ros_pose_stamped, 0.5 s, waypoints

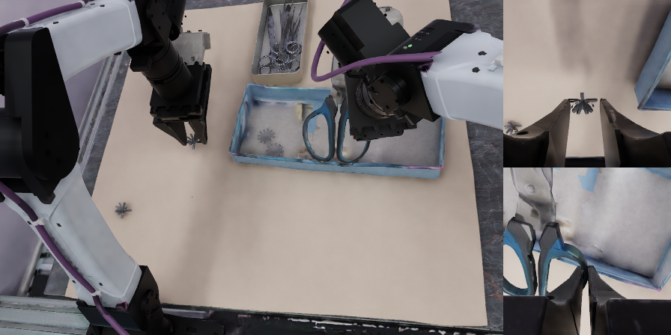R 320 52 96, 48 27 -84, 30 -95 -13, 8. L 314 333 52, 9 1 -100, 11 -99 0, 28. Camera -82 -29 703, 45 32 -84, 24 -94 -23
right_pose: {position: {x: 0.3202, y: 0.0519, z: 0.0956}, orientation: {x: -0.950, y: -0.126, z: -0.265, w: 0.105}}
right_gripper: {position: 0.0076}
left_pose: {position: {x: 0.3141, y: 0.3325, z: 0.0522}, orientation: {x: -0.997, y: -0.057, z: -0.047, w: 0.003}}
left_gripper: {position: 0.0277}

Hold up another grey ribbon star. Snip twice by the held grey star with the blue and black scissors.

right_pose: {position: {x: 0.3281, y: 0.0606, z: 0.0696}, orientation: {x: -0.983, y: -0.138, z: -0.120, w: 0.032}}
right_gripper: {position: 0.0000}
left_pose: {position: {x: 0.3067, y: 0.3333, z: 0.0361}, orientation: {x: -0.999, y: -0.048, z: -0.027, w: 0.002}}
left_gripper: {position: 0.0267}
